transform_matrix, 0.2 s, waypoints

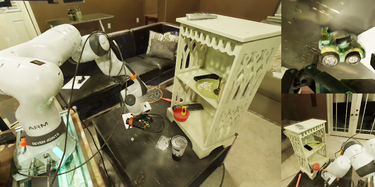R 526 195 58, 40 20 -90, -53 85 -5, 84. Camera 114 -496 895, 40 71 -58, 86 -51 -4
matrix: -0.748 -0.532 0.398 0.526 -0.496 0.846 0.198 0.195 -0.441 -0.049 -0.896 0.058; gripper: 0.084

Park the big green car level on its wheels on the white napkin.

matrix: -0.748 -0.541 0.385 0.530 -0.502 0.840 0.204 0.197 -0.434 -0.040 -0.900 0.044
